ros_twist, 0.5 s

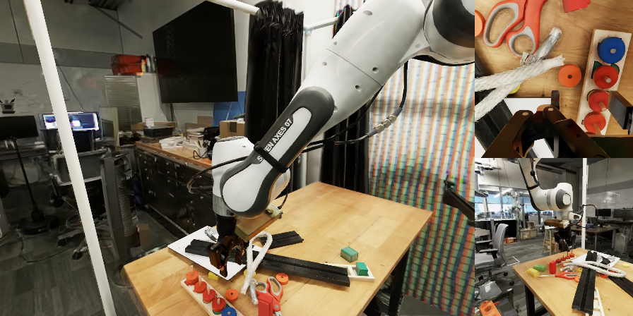R 528 145 104, 0 0 -100, -12 99 0, 51. Camera 127 479 530, 72 -65 -24, -68 -73 -3

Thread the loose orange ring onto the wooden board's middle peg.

twist: {linear: {x: 0.006, y: -0.005, z: -0.034}, angular: {x: 0.00, y: 0.01, z: 0.89}}
gripper: {position: 0.050}
